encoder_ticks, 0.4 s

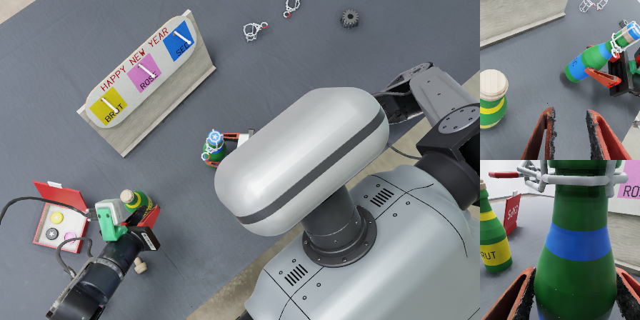R joints -22 145 -52 31 53 -95, 321 -5 103, 77 64 -6, 64 -77 -2, 52. L joints -15 99 -29 43 27 -55, 287 183 198, 38 -73 -56, -58 -66 47, 23. Camera 90 121 1064, 18 -15 -97, -64 -76 0
1795,3693,1458,2396,2647,970,52,1874,3175,1714,2542,2352,1421,23

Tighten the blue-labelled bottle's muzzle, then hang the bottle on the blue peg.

1817,3597,1489,2345,2613,1165,10,1870,3377,1648,2701,2350,963,22
